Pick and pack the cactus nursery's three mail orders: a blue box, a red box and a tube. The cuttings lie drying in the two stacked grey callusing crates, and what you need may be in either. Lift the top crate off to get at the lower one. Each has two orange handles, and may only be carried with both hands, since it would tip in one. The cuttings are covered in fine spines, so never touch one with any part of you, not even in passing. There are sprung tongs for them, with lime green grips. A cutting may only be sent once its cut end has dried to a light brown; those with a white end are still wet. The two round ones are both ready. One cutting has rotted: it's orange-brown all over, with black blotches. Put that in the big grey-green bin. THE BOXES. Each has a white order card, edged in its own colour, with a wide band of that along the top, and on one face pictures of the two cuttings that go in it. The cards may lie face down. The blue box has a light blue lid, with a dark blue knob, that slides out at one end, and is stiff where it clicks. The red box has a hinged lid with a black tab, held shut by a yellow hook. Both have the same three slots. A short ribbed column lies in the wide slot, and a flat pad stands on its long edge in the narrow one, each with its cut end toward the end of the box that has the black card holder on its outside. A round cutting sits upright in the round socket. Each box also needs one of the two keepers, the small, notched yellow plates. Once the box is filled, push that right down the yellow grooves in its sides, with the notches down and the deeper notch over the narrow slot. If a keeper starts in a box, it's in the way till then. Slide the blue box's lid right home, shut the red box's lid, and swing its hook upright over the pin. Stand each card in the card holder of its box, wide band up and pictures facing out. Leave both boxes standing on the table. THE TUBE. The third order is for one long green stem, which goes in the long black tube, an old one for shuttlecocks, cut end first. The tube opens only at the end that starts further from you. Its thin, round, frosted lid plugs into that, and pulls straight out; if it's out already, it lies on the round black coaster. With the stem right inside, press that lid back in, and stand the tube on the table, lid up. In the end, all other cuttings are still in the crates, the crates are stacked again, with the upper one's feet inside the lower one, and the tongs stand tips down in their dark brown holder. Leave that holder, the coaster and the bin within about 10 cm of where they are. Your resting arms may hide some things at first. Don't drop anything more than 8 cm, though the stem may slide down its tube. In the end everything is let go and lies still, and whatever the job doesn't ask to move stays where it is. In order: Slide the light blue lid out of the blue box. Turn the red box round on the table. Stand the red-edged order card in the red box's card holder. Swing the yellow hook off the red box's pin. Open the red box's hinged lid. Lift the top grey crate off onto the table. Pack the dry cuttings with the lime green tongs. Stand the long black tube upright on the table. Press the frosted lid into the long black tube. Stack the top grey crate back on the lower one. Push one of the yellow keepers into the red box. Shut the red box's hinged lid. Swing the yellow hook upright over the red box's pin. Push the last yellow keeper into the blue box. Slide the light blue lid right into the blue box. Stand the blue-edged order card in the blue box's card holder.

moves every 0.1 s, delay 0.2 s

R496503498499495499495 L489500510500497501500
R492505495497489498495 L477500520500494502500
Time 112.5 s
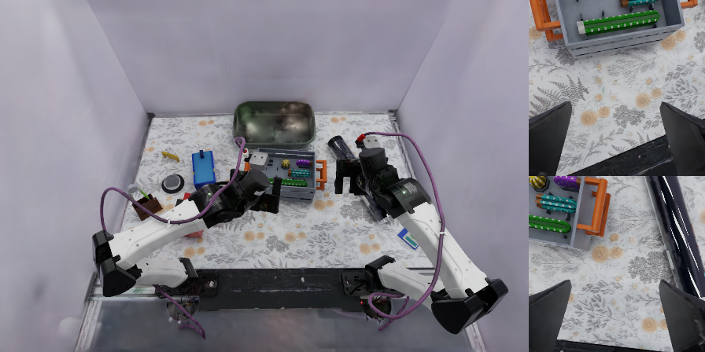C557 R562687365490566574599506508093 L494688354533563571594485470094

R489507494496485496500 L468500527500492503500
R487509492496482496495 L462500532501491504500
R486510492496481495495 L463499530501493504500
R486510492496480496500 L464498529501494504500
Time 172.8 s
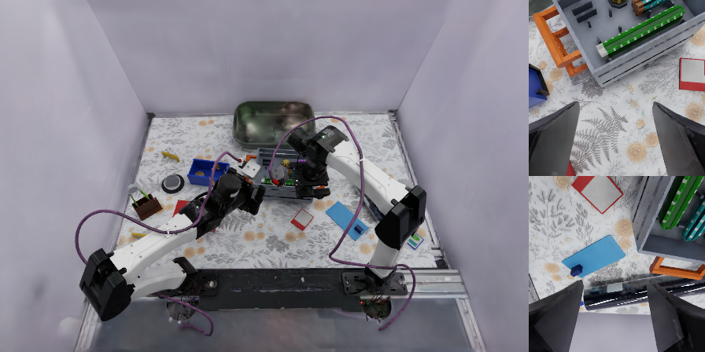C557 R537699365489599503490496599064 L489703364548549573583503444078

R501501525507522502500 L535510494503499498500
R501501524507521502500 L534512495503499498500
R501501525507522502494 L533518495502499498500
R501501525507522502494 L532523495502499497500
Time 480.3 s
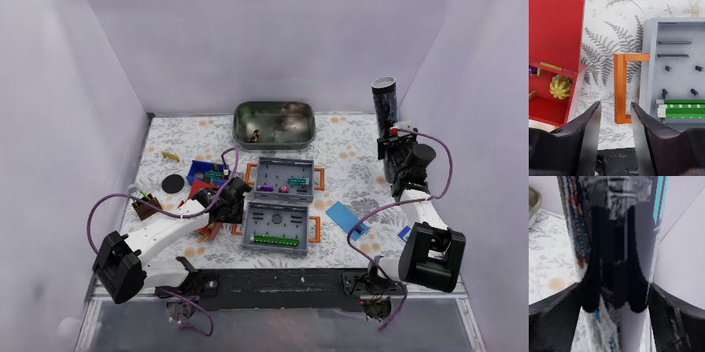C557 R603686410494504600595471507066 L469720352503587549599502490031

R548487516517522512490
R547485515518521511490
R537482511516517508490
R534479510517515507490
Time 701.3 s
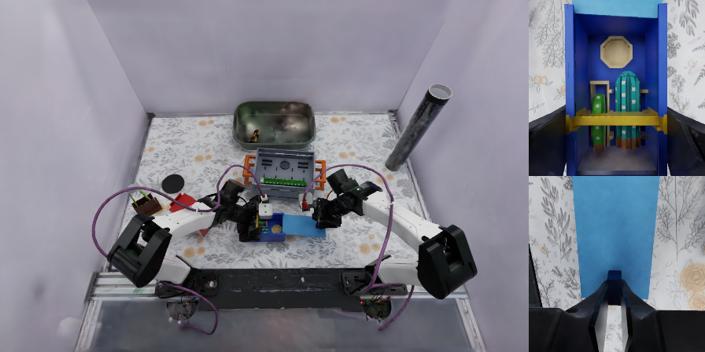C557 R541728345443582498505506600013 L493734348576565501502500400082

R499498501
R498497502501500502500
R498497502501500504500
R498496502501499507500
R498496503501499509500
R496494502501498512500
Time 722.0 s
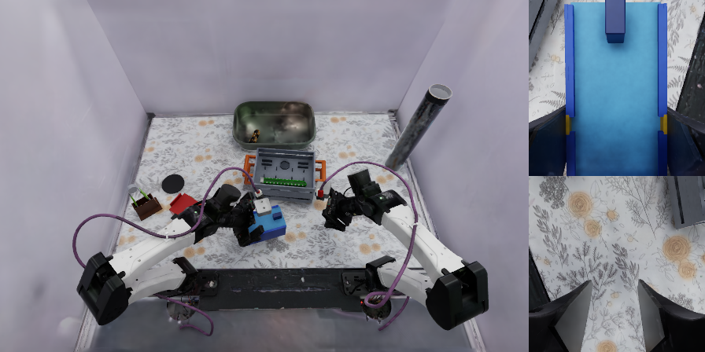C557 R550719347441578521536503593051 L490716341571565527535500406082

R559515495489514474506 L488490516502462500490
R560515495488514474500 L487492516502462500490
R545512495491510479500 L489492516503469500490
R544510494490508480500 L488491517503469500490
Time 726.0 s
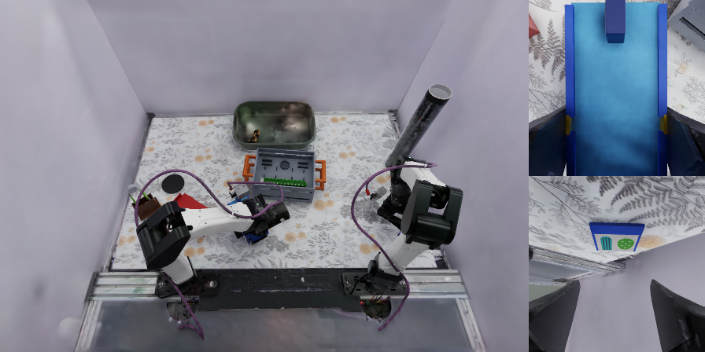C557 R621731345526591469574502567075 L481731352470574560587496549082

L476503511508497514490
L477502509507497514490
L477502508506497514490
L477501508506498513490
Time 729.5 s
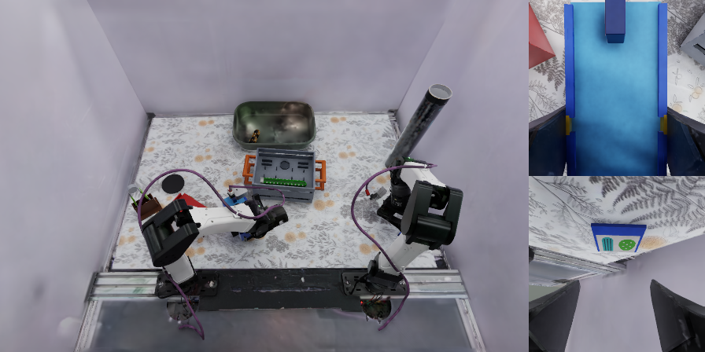C557 R620731344526592469574502567075 L476732356462565566586500551082

L495512497498499502490
L494512496498500503490
L494512496498500503490
L494512495497500503490
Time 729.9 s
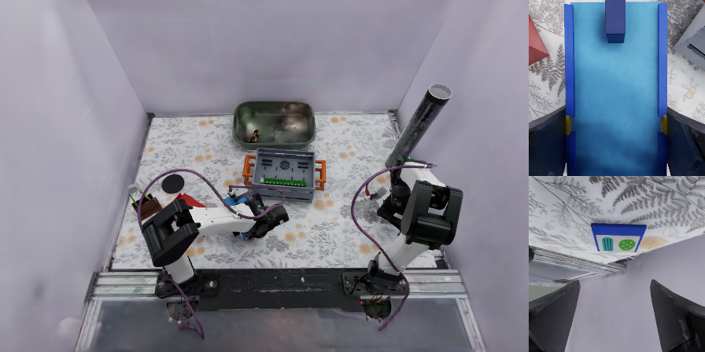C557 R620731344526592469574502567075 L477732356462565566586498551082

L493511495497500504490
L494510496498500503490
L496507497
L498504498
L500500500500500500490
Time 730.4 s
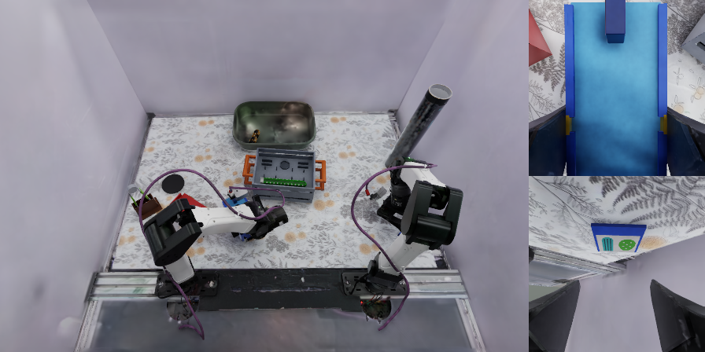C557 R620731344526592469574502567075 L476734356461565565586500551082

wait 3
L500500500500500500514
L500500500500500500512
L501500500500500500511
hold
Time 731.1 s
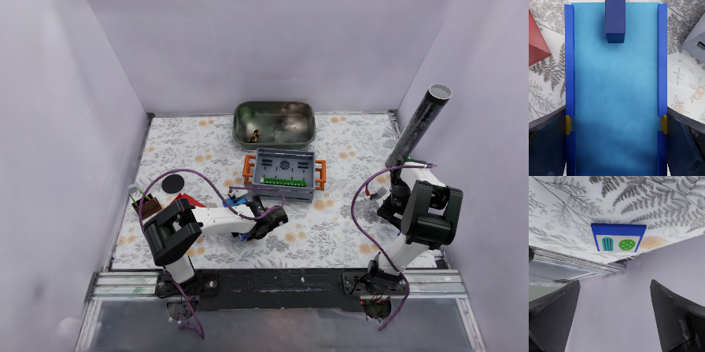C557 R620731344526592469574502567075 L476734356461564566586500551092

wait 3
L501490499
L501478499
L501461499
L503445500
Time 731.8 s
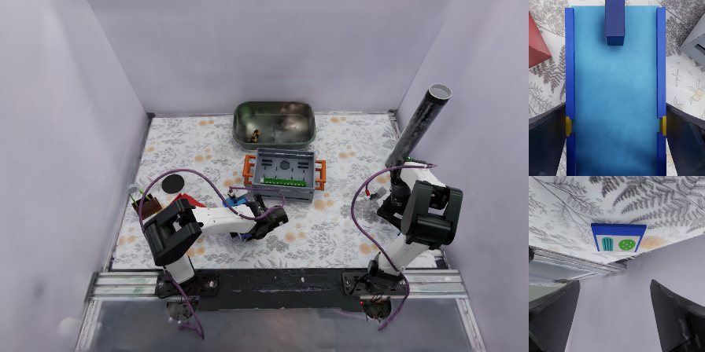C557 R620731344526592469574502567075 L475734356460564566586502551093

L488441498494499495500
L469444494487498494500
L454459490482500494500
L450469488481503493500
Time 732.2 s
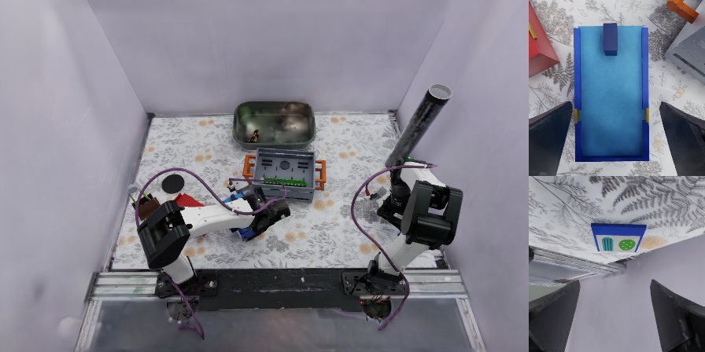C557 R620731344526592469574502567075 L474720357462566565586499551093

L456478485481507492500
L460484484485512492500
L460489484488514493500
L461491484491517493500
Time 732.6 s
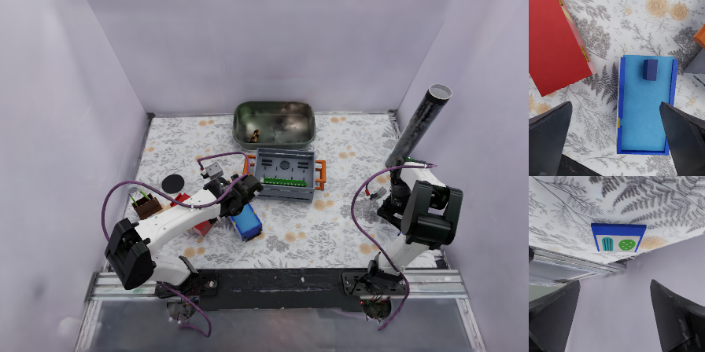C557 R620731344526592469574502567075 L458709356466576555584499554093

L478492490494515493500
L481491494499517494500
L481490497502519496500
L473488497506519496500
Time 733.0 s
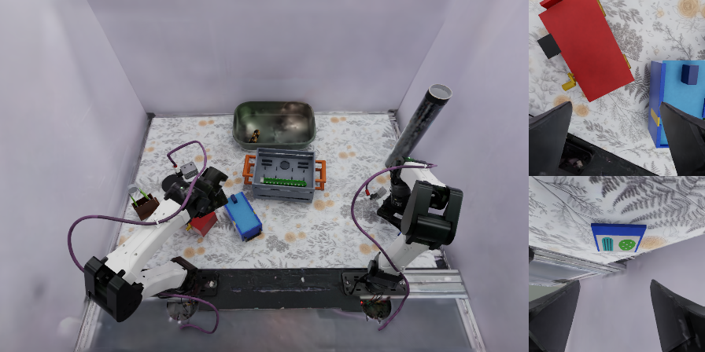C557 R620731344526592469574502567075 L444706353472581552588499548093

L469482499510519498500
L475482501512521500500
L483485504512521503500
L491488507510519503500
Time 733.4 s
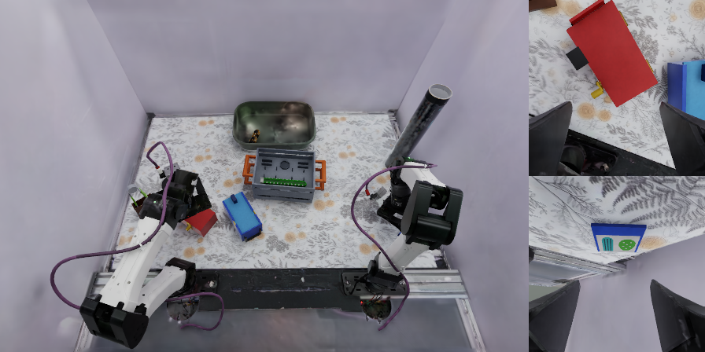C557 R620731344526592469574502567075 L432703349478578559591496540093

L495489509510518503500
L496489510510516503500
L496488510511513503500
L498487511511512502500
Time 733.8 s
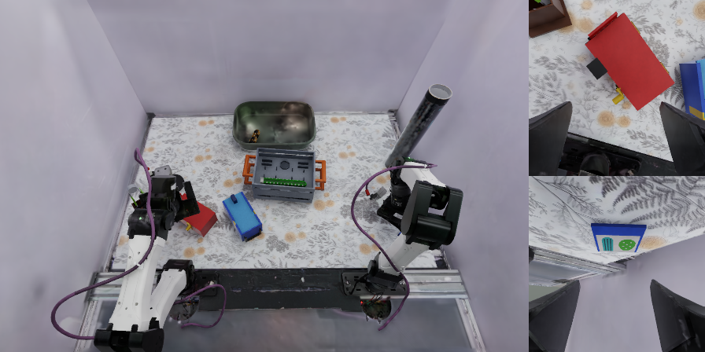C557 R620731344526592469574502567075 L426701348480574564595499531093

L500487512511511502500
L499488511511510502500
L499488511511510502500
L499487511511509502500
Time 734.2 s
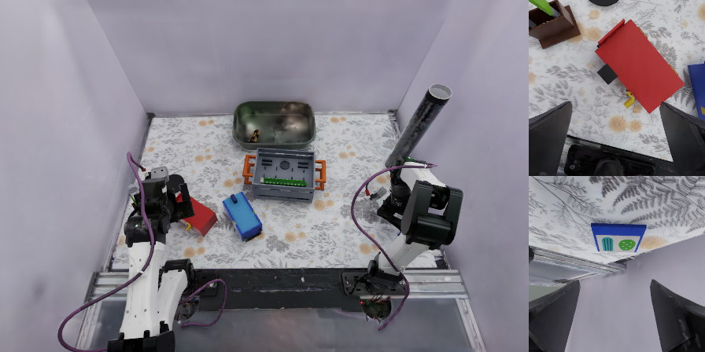C557 R620731344526592469574502567075 L423700348480571568597502526093

L501487512510508501500
L504488512509508500500
L506489512508507499500
L506490511508506499500
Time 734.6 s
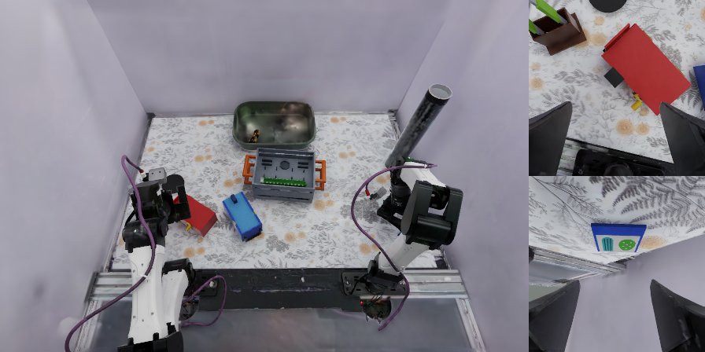C557 R620731344526592469574502567075 L421700348481568570597504523093

L506490511508505499500
L506490511508505498500
L505490510507504498500
L504493508505503499500
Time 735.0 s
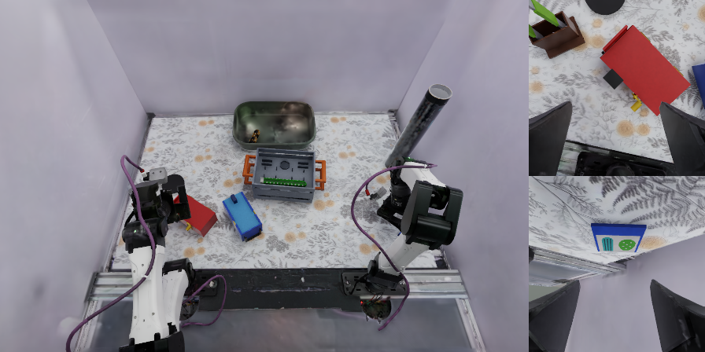C557 R620731344526592469574502567075 L422699349483567572598503521093

L502496505503502500500
L501498502
hold
hold
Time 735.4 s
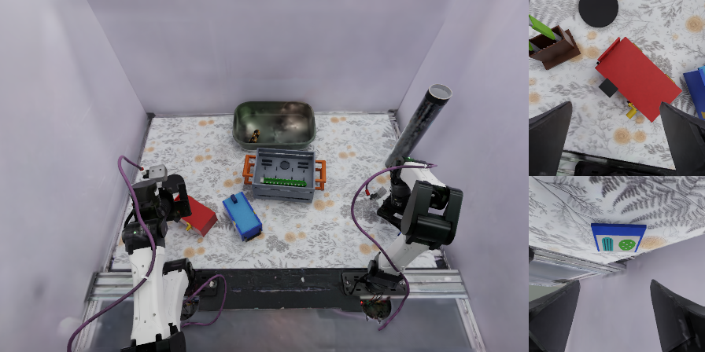C557 R620731344526592469574502567075 L422697351485563576598501518093

L500502499
L500502499
L500502499
L499501499
L499501499
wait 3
R501511501499502500500
R502520501
R502522501499503500500
R501524500
R502521502
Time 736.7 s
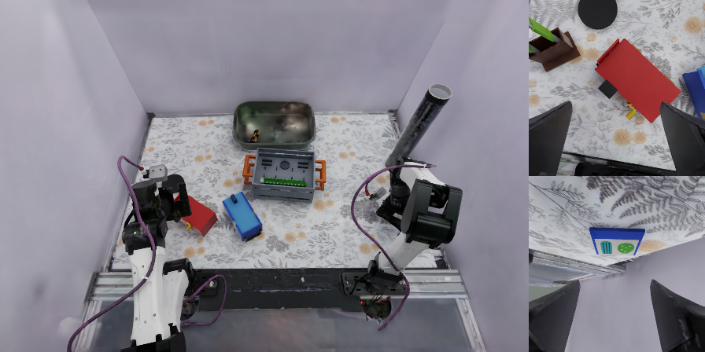C557 R620734345526591468574503567075 L422697351485563576598501518093

R502520502501503500500
R502518501501503500500
R501516500501503500500
R500514499
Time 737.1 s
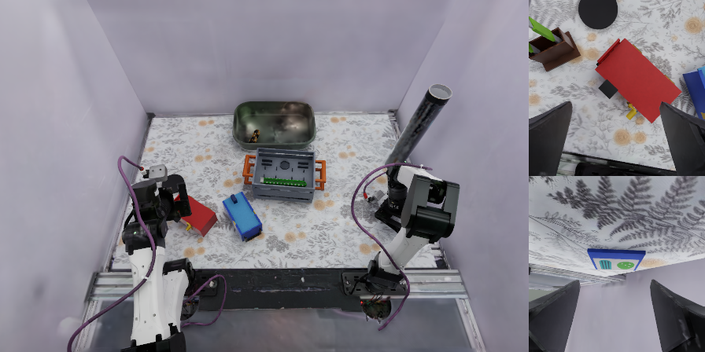C557 R621739345525591468574503567075 L422697351485563576598501518093

R500513499
R500514499
R500514499
R500512499
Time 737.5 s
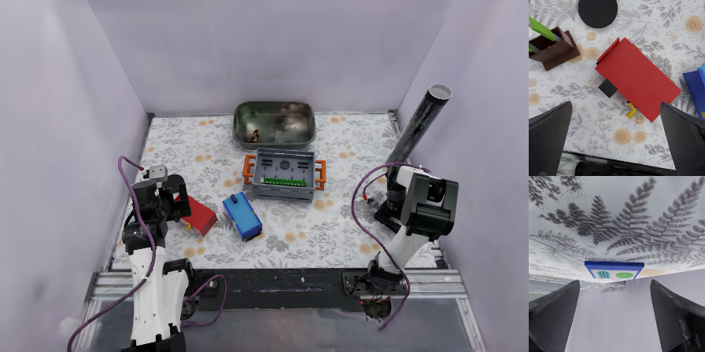C557 R621742345526591469574502567075 L422697351485563576598501518093

R500509499
R500506498
R499505498
R499505497
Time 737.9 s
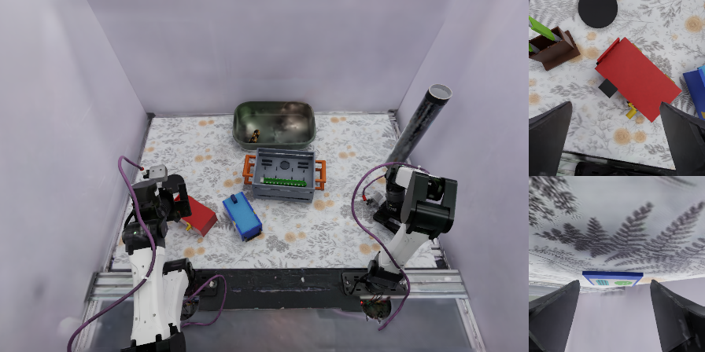C557 R621743346526592469574502567075 L422697351485563576598501518093

R499504497
R499503498
hold
hold
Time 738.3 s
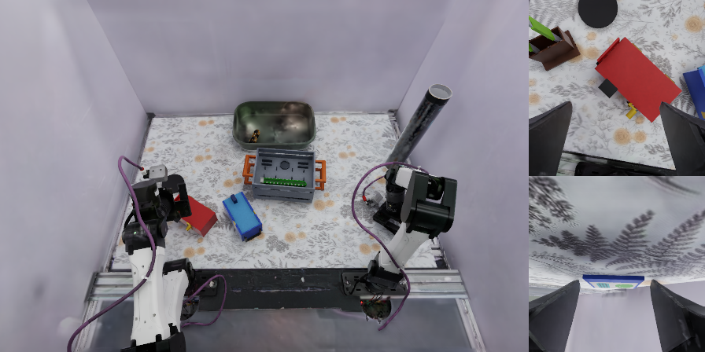C557 R621744345525591468575502566075 L422697351485563576598501518093

hold
hold
R500501500
R500502500
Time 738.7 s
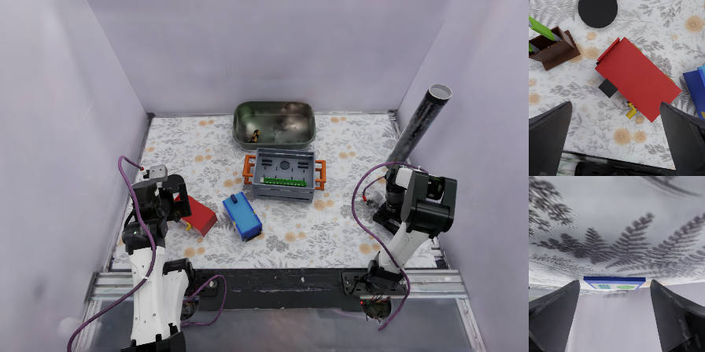C557 R621745345525591468576502565075 L422697351485564576598501518093

R500502500
R500502500
R500502500
R500502500
R500502500
R500502500
R500502500
R499502500
R499502500
R499502500
R499502500500500501494
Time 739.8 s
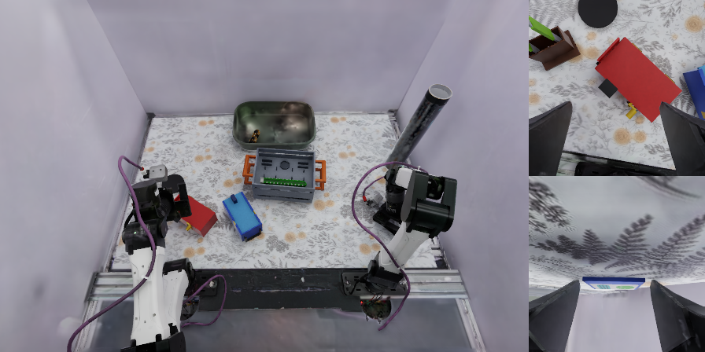C557 R621745345526591468576502565075 L422697351485564576598501518093

R499501500500500501494
R499501500500500501489
R497501499500500501489
R497501499500500501489
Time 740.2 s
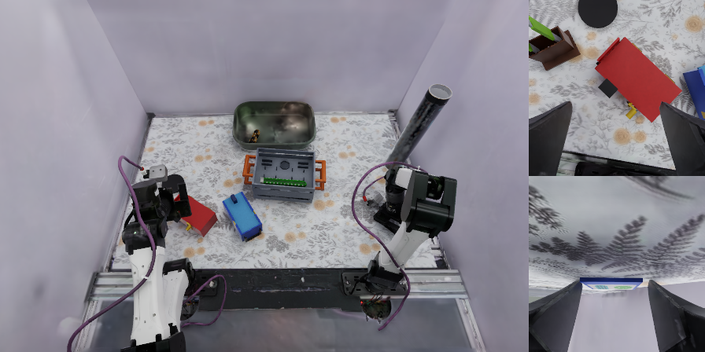C557 R622745345527591468576501565069 L422697351485564576598501518093

R497501499500500502489
R497501500500500502489
R497501500500500502489
R497501500500500502489
